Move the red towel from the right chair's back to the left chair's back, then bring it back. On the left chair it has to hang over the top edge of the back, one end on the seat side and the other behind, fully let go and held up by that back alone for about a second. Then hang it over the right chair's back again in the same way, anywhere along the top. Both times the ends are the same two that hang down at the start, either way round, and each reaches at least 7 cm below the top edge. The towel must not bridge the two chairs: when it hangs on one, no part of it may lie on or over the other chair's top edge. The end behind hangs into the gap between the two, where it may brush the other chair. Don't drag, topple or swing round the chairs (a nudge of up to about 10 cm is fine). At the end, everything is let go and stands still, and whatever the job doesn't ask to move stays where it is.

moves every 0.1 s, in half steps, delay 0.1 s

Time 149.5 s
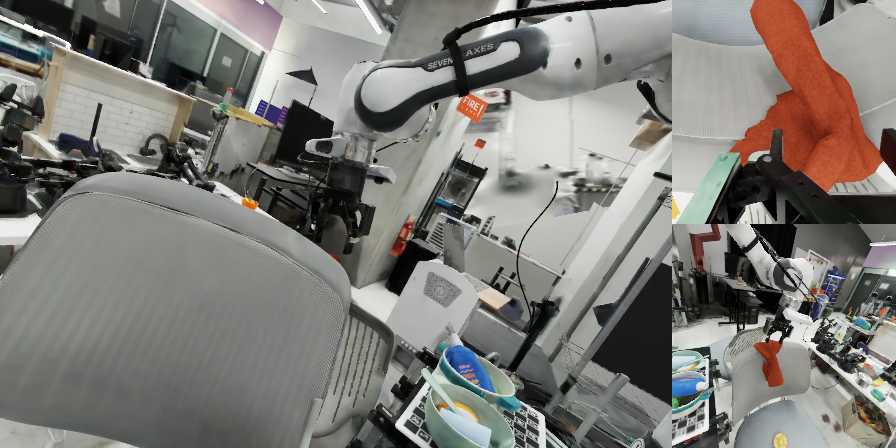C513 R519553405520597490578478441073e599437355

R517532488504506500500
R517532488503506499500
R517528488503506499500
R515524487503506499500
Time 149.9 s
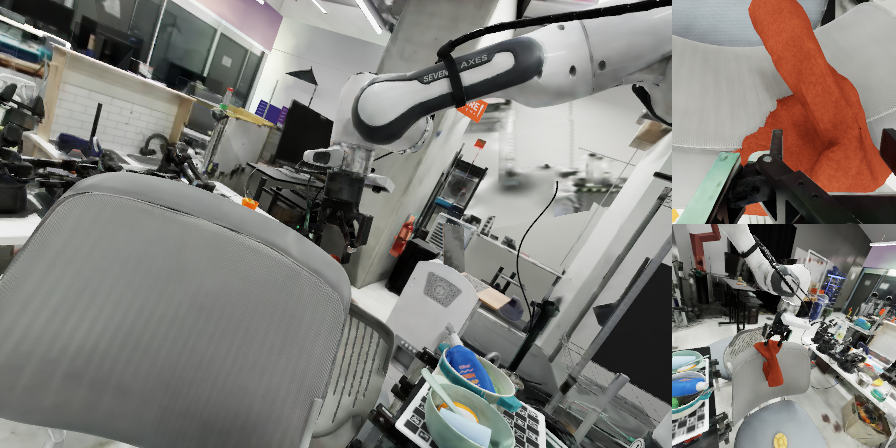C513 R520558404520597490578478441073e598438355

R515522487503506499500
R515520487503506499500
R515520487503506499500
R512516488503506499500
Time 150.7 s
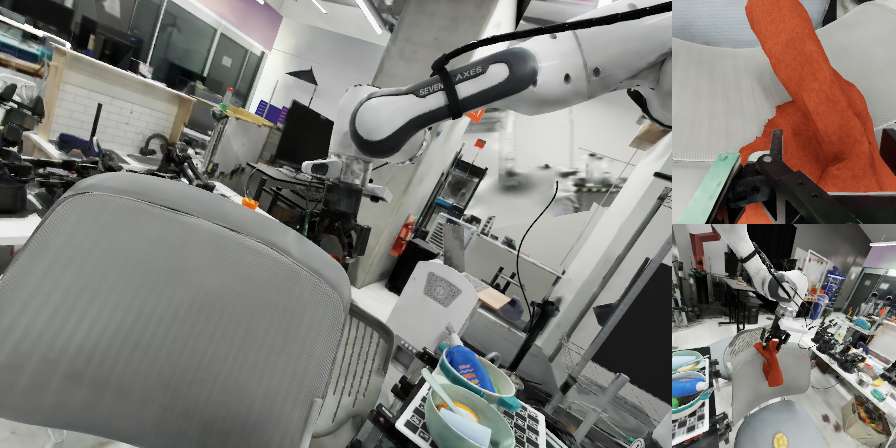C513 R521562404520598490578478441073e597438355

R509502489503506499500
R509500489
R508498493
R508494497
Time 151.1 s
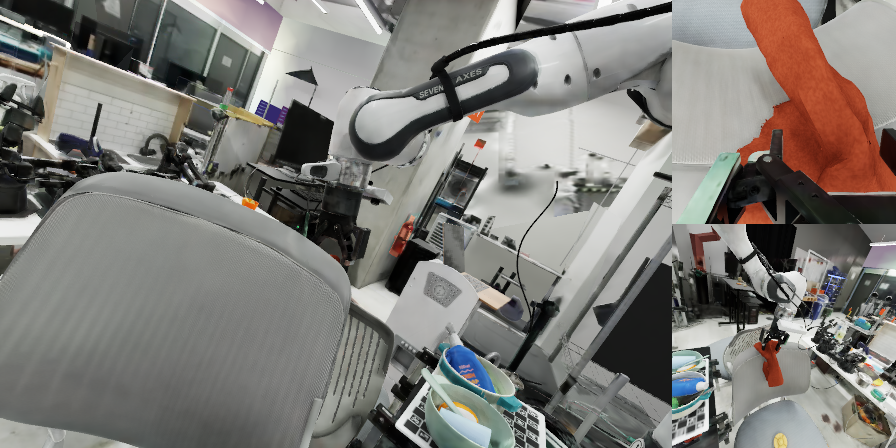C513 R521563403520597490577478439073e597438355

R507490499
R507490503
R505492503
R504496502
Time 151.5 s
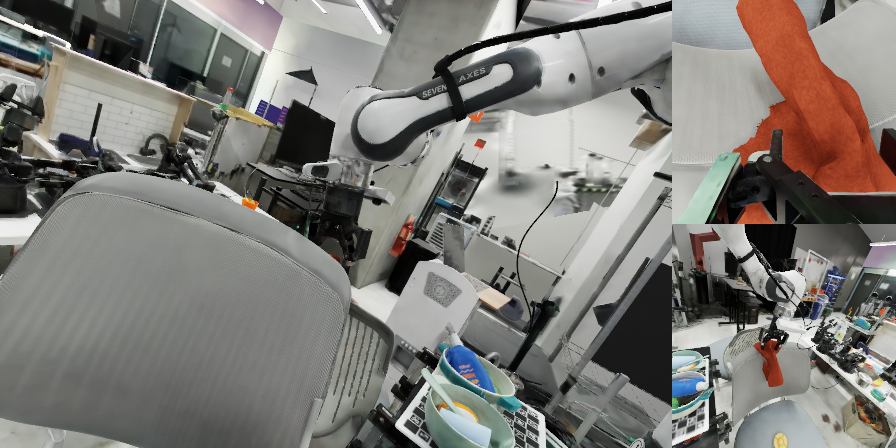C513 R522562402520598491576479439073e598438354

hold
hold
R498504499
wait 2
R497502503
R498502504
R498502504
R497502503
hold
R497502501
R497502501498498499460
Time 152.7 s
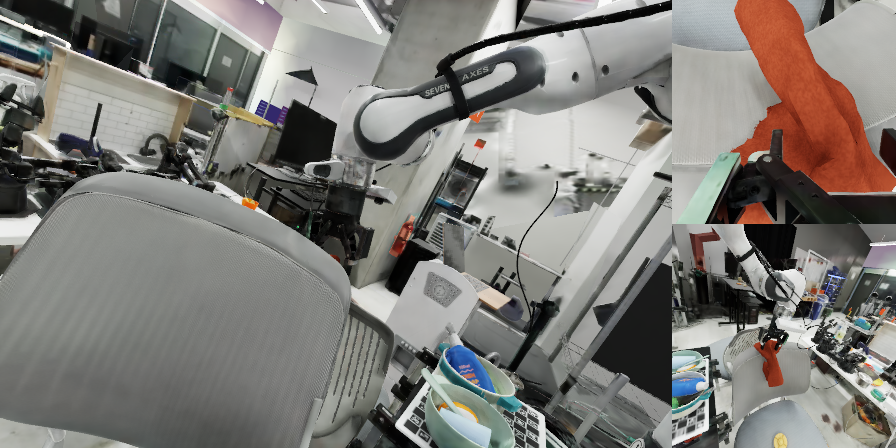C513 R523562402520598491576479439073e598437354

R497502501498498499460
R497502501498498499460
R497502501498498499460
R497502501500498500460
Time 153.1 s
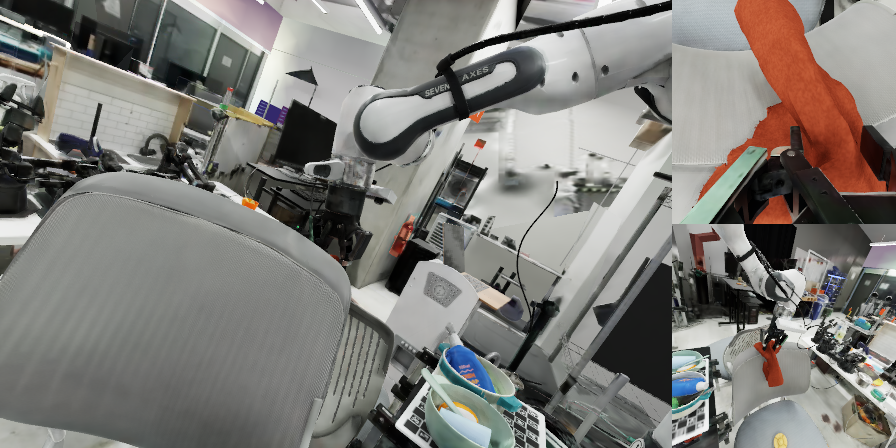C513 R522562402520598491576479439043e598437354

R500502500499500497462
R501504498499500497471
R501502498499500497472
R501502498499500497472
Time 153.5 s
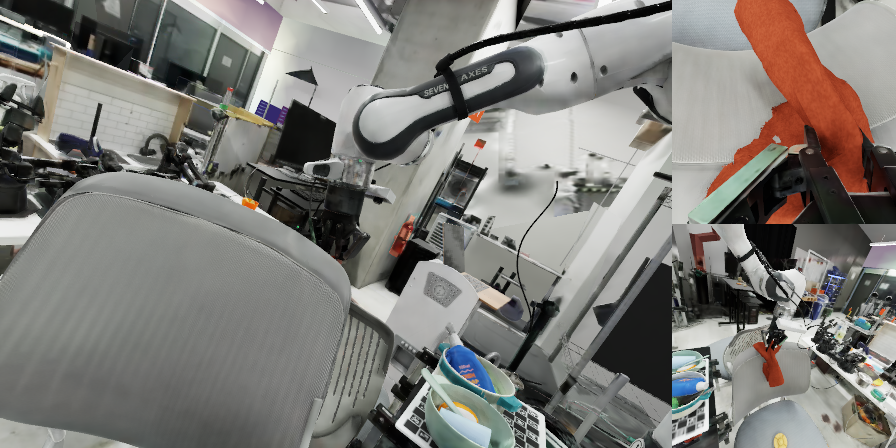C513 R522562403520598491577479439028e598437354

hold
hold
hold
hold
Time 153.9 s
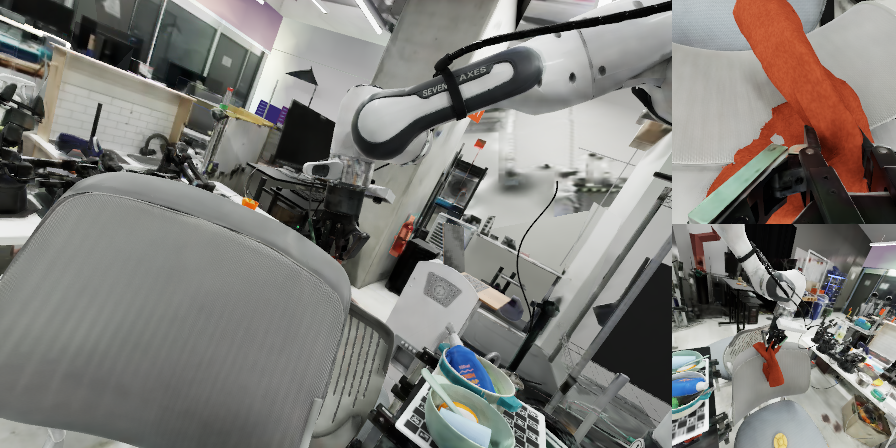C513 R522562403521597491577478439028e597438354

hold
hold
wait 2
R501492498510498492490
R501482498521494483490
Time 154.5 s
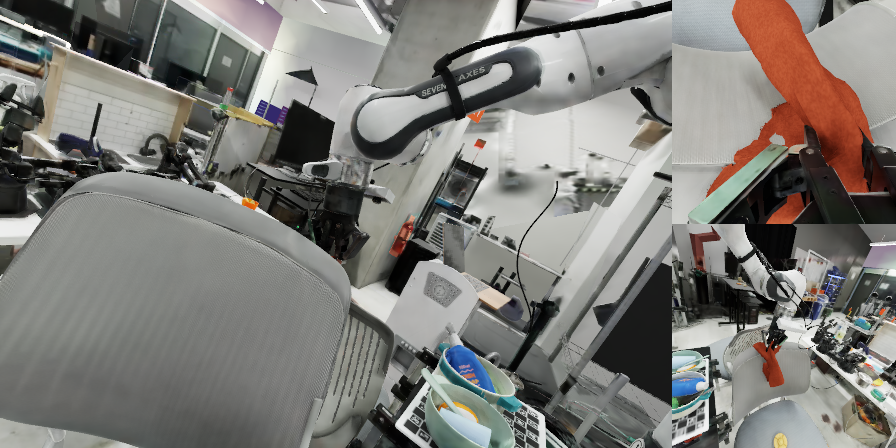C513 R522562403521597491577478440028e597438354

R497466492526490481490
R493452486526486481490
R494418489517490488490
R496386494509496495490
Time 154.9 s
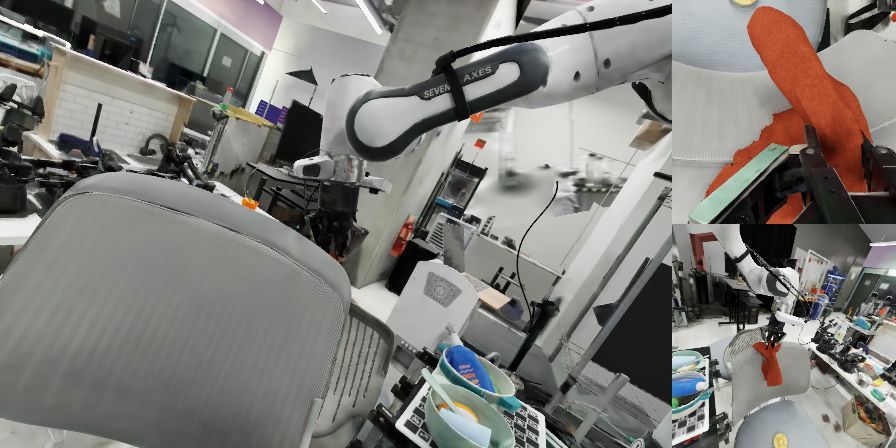C513 R522559402531595504578477442027e596438351

R502356501
R510332511
R515322511
R514320508
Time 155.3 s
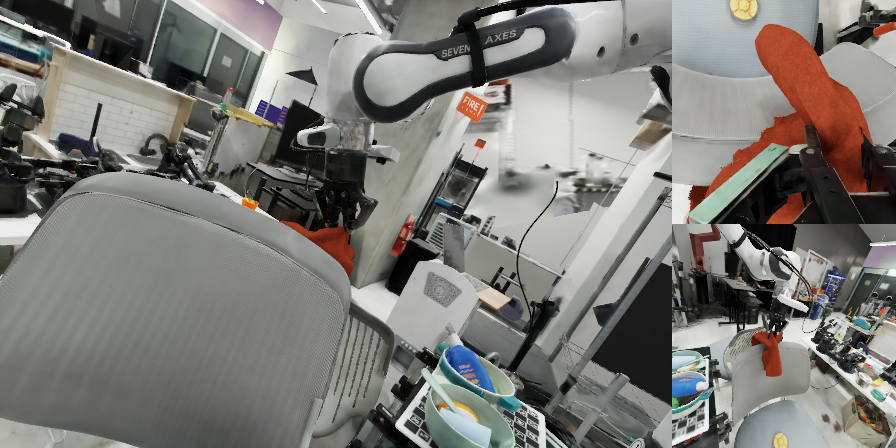C513 R521542402533594507578477442027e599435349

R506324501501504503490
R499328497501508503490
R483350490501524503490
R466370482499538502490
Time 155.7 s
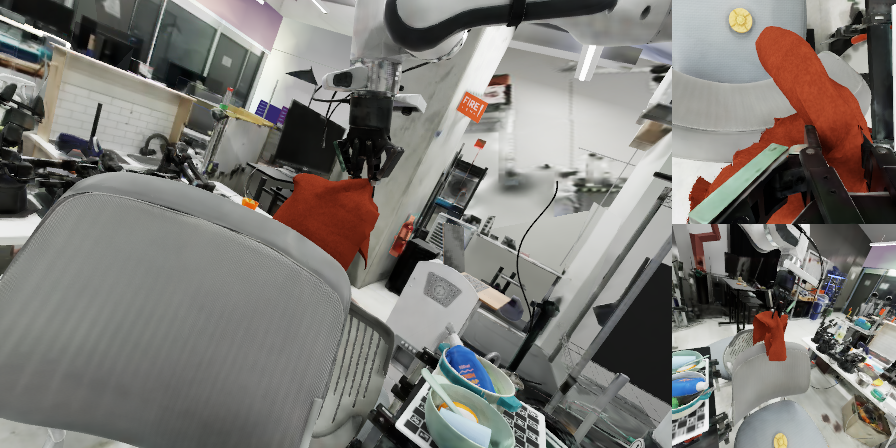C513 R522517402533594506576477439027e604430347

R454400475499548502490
R443424471497554503490
R435444474497556503490
R432452475497558503490
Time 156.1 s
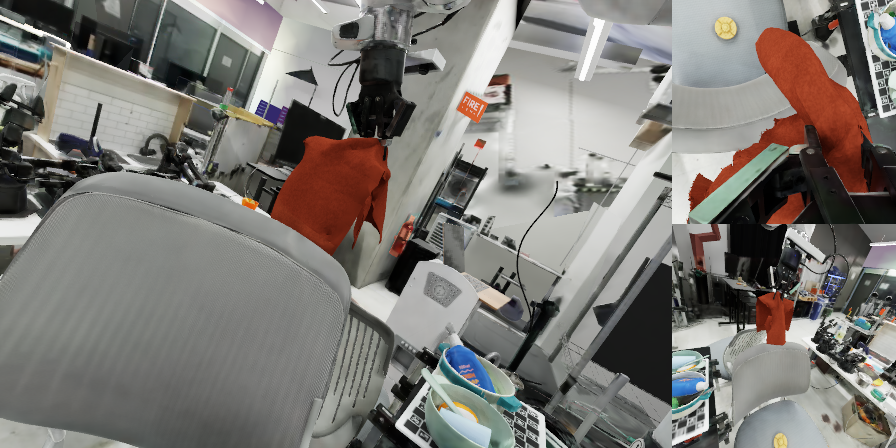C513 R518502399534594500561478424027e601433348

R430452479498558504490
R431450482498558504490
R437452480498558504490
R442454478498558504490
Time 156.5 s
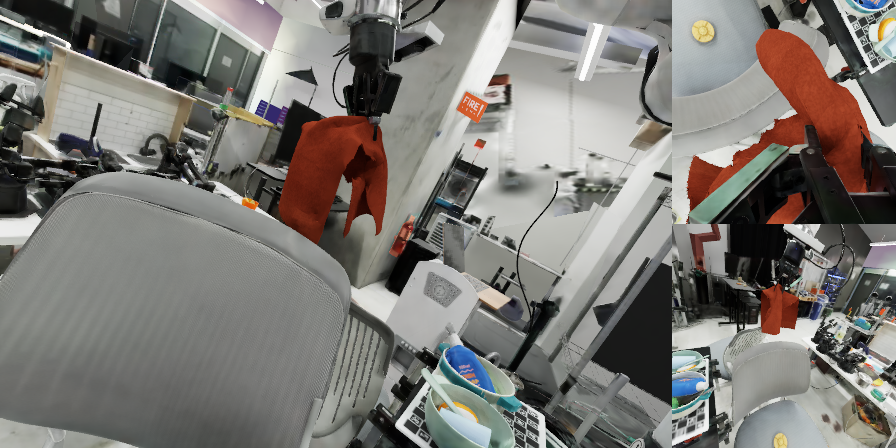C513 R511496395534594490537477410027e593441351

R454458476497558505490
R462460474497556505490
R467462472497556505490
R469462471497558505490
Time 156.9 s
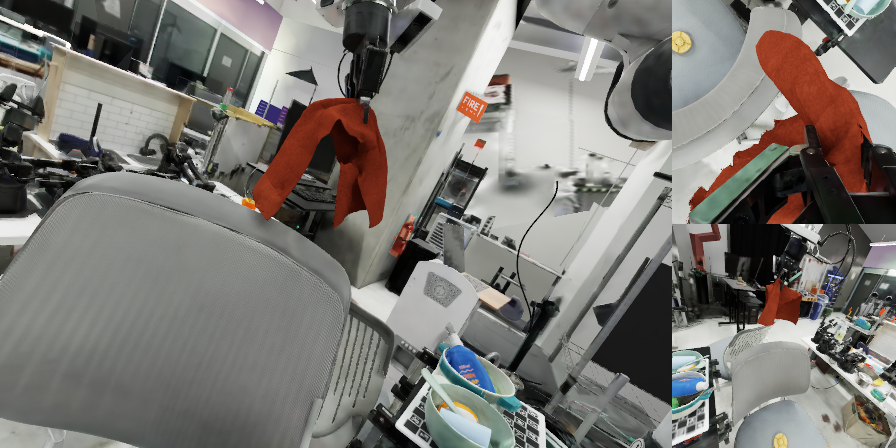C513 R505492390531593481511477403027e587448355

R468466470497558505490
R465468471497558505490
R460470473497558505490
R455472477497560505490
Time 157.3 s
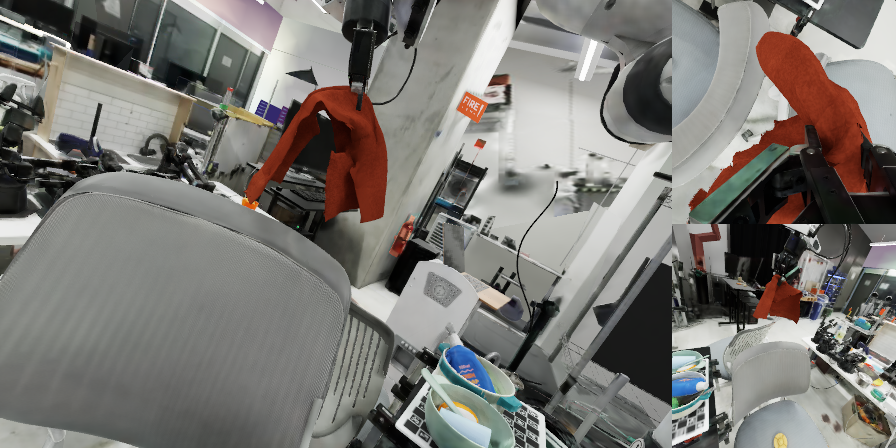C513 R502489385525593474484477404027e587449355

R447476480498560508490
R439478485498560508490
R434482485498560508490e500502504
R432484486498560508490
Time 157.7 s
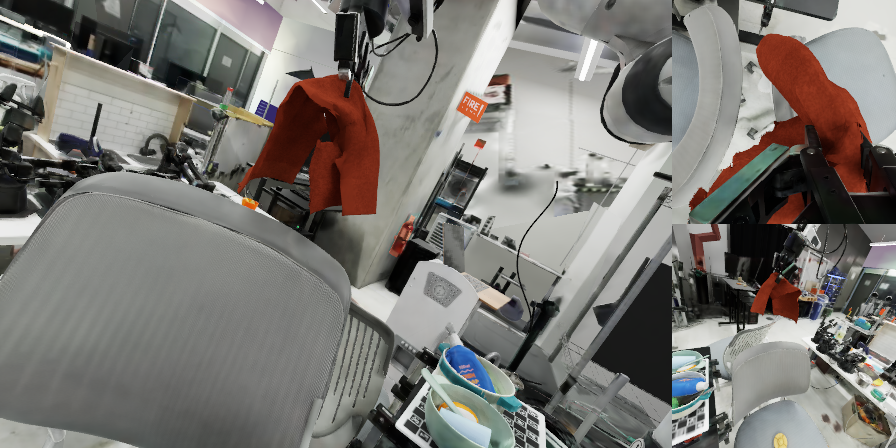C513 R496487381517593468458478412026e587449356

R426484488498560508490
R424484487498560508490
R420484487498560508490
R418484487498560508490
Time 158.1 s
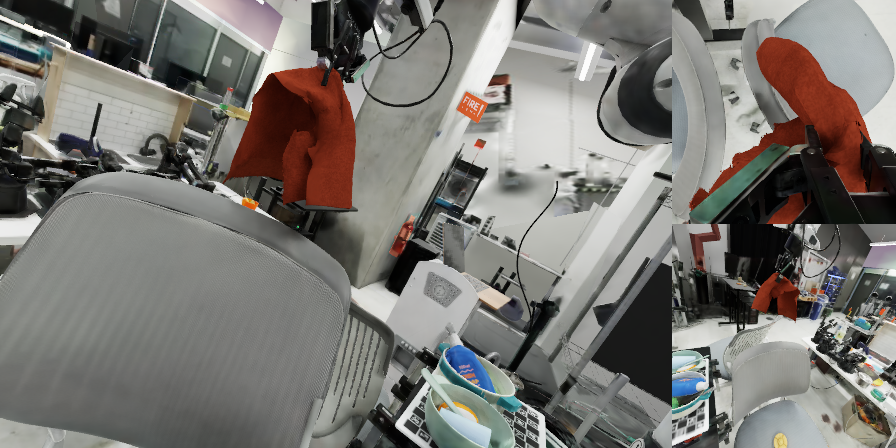C513 R488487379508593465435478427026e586450356

R416484486498560508490
R416484486500560509490
R416482486500560509490
R416482486498560508490
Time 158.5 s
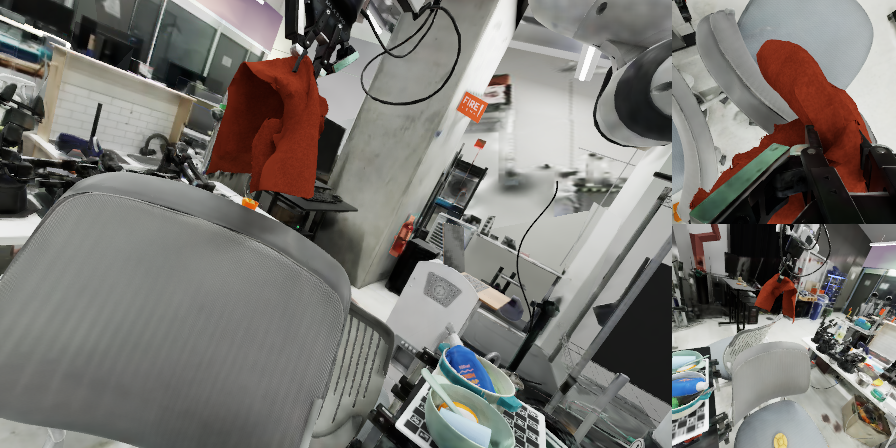C513 R478487377497594465418478448026e585451355

R419484485497560507490
R423484486497560507490
R440484492497546507490
R446484493498542508490
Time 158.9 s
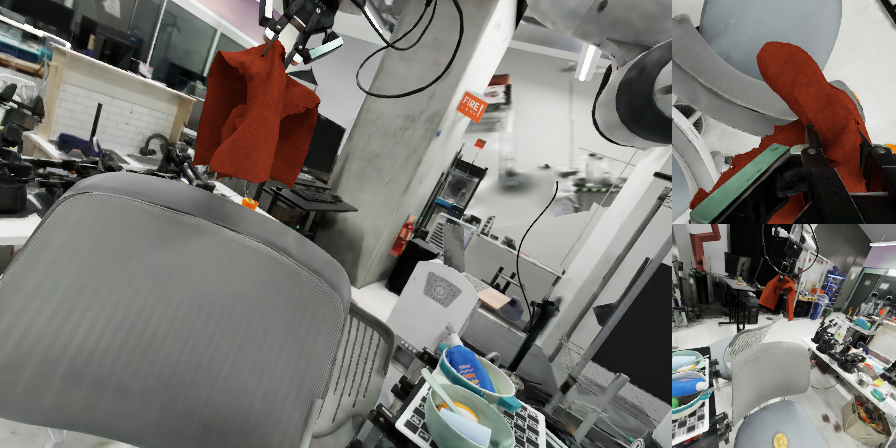C513 R468487374487594467407477471025e583452353

R452482495497538507490
R454482494497536507490
R462482496497532507490
R464484497497528507490
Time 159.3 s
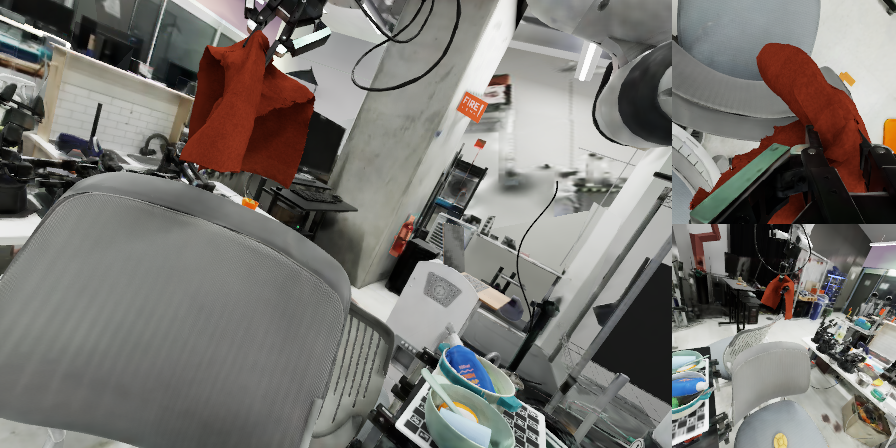C513 R462487373482594471404477486025e582452351

R469484497497528507490
R470484497497528507490
R471484496497528507490
R474482495497528507490
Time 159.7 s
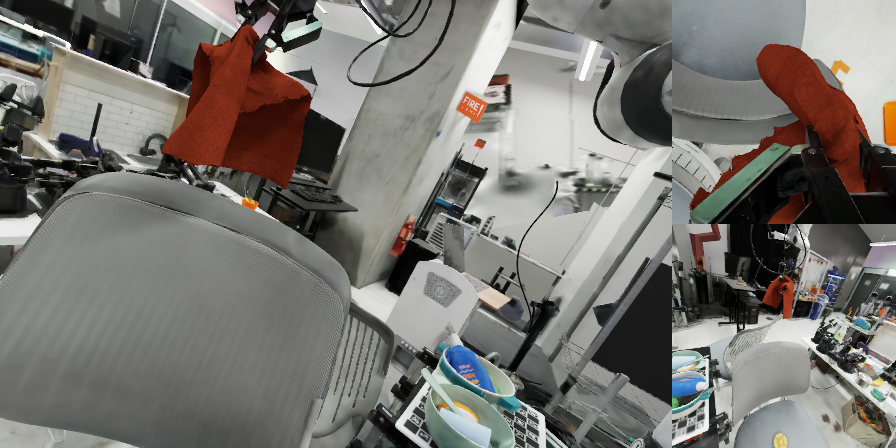C513 R458487372479594473403477497025e582453349

R479482497497524507490
R487480499497518507490
R493480501495512506490
R498478504495510506490
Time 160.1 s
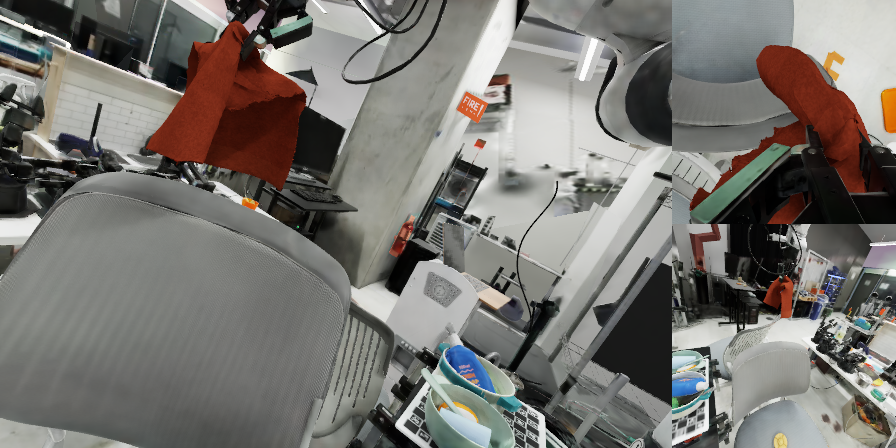C513 R456488371476594475403476504025e581452348

R498476504495508506490
R498476504495508506490
R499476502495508506490
R502480501496506505490
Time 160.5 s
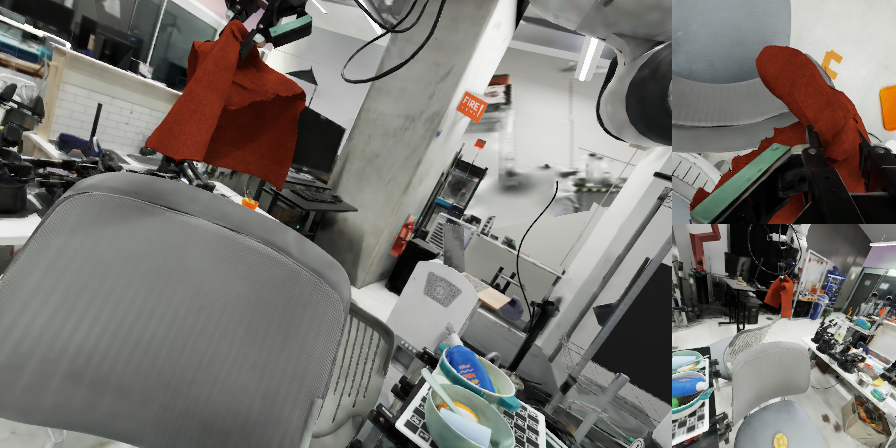C513 R455487371475594475403475506025e582452348

R505488498
R503498497
R502504496
R499508497
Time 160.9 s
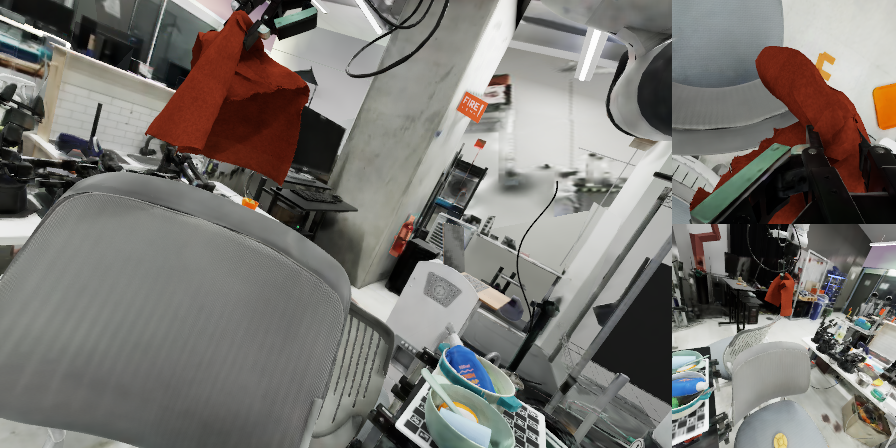C513 R455484371472593474404474508025e583450347

R498506499
hold
R499500502502500501477
R499498502502500501478
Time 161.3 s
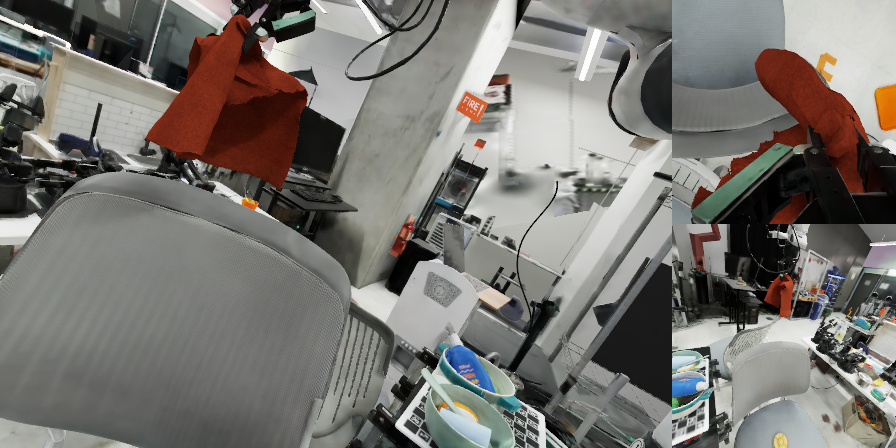C513 R455485371473593474404474509022e583449347

R499498502500498500478
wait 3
R506524507494500495490
R510550511488500492490
R510578511487500490490
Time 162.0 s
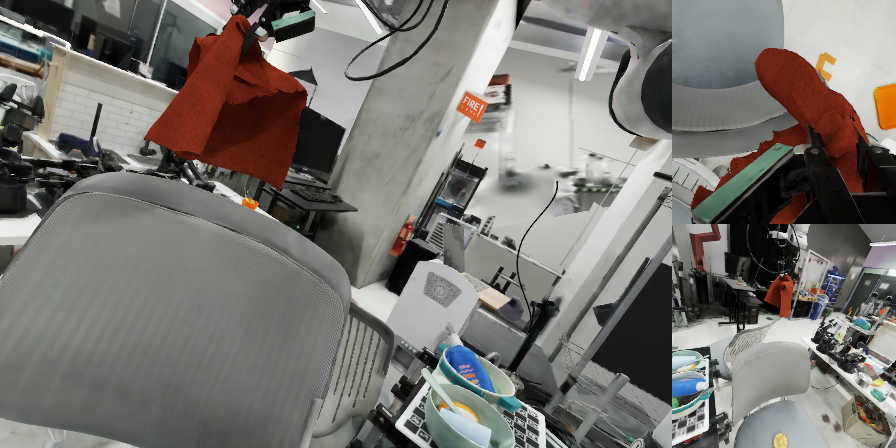C513 R455486371473593474404474509022e583450347

R509600509487500490490
R507608503489498491490
R500584500494496495490
R496580498496494498490
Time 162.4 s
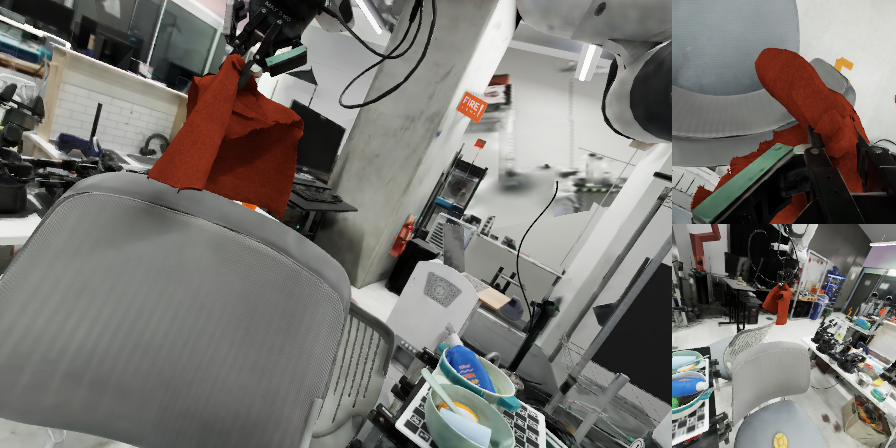C513 R458499373478593469402481512022e582451348

R495582497497494501490
R495592496497492501490
R495578496499494502490
R496582494499492502490
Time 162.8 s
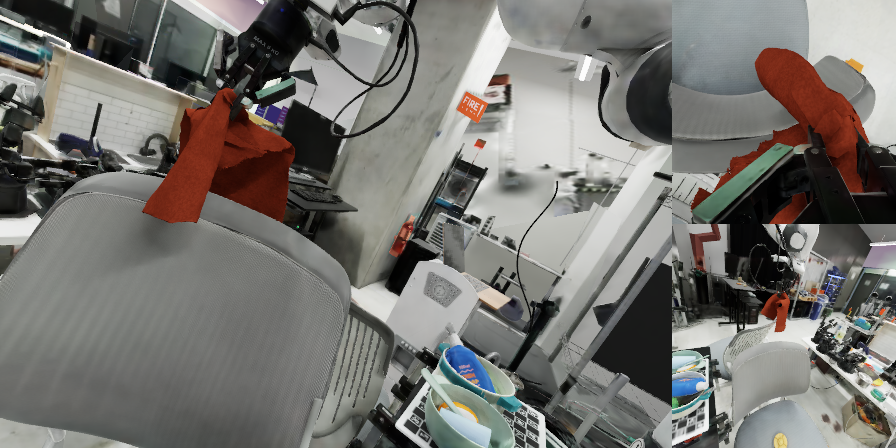C513 R458510373481593468402483510022e582452348

R496586494498492504490
R497592492498492504490
R496580494500492504490
R495572491503496503490
